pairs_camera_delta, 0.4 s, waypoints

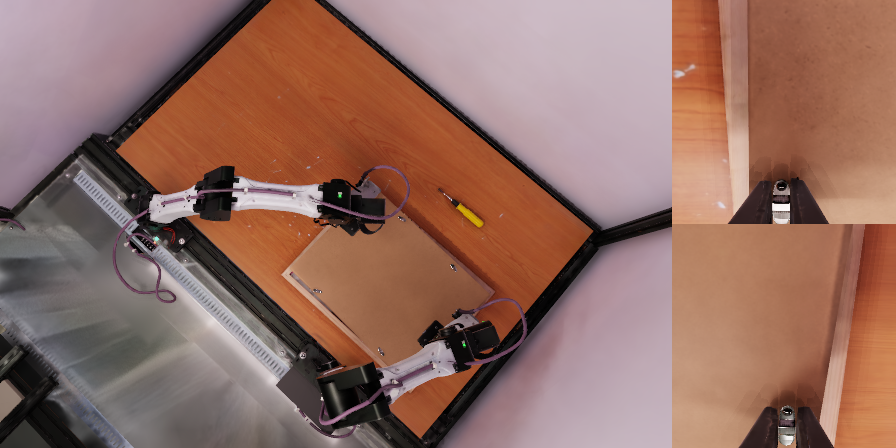R 247 289 1262, 5 17 98, 74 66 -15, 7. L 33 -23 1322, 13 5 99, 74 66 -13, 7. Camera 1357, 0 -19 -98

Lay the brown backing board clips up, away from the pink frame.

R: position x=-31 y=-102 z=-14 rotation rx=+5.0 ry=+3.0 rz=-0.8 grip=-7 | L: position x=-44 y=-88 z=-15 rotation rx=-1.0 ry=-1.9 rz=-0.5 grip=-7
